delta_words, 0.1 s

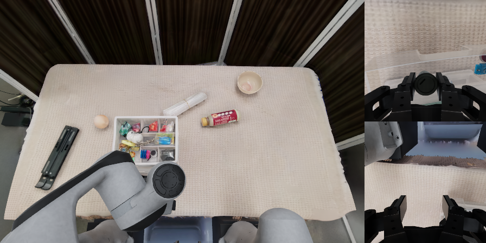R 11 566 -111, 15 95 27, -99 16 0, 48. L -92 737 65, -19 98 8, -98 -20 5, 27. Camera 842, -1 93 37, 100 1 0

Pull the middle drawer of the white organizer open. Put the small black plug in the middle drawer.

L left 2 down 3 near 1 tipaway 0 close 27
